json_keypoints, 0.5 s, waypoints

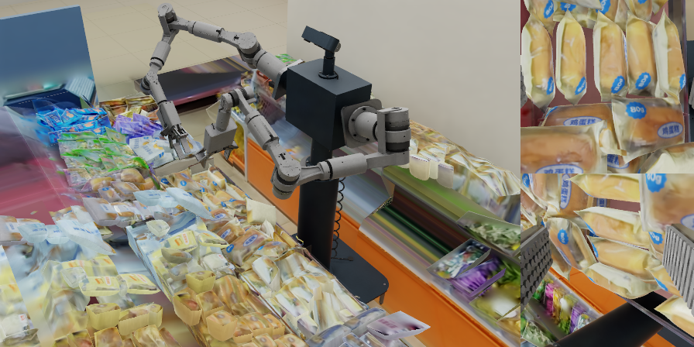R 412 -254 212, 0 74 -68, 6 -68 -73, 61. L 390 -59 276, -7 -43 -90, -100 4 6, 81. Camera 1116 1302 1274, -46 -68 -56, -83 56 0
{"right": {"points": [411.7, -342.7, 293.2, 409.7, -227.0, 241.7, 414.8, -281.8, 182.2]}, "left": {"points": [398.4, -7.7, 384.6, 339.9, -56.8, 279.2, 440.3, -60.6, 273.3]}}

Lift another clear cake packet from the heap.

{"right": {"points": [392.1, -313.4, 299.6, 387.1, -187.0, 287.8, 396.1, -221.3, 212.3]}, "left": {"points": [397.2, -7.7, 380.1, 338.4, -56.5, 274.8, 438.7, -59.9, 268.4]}}
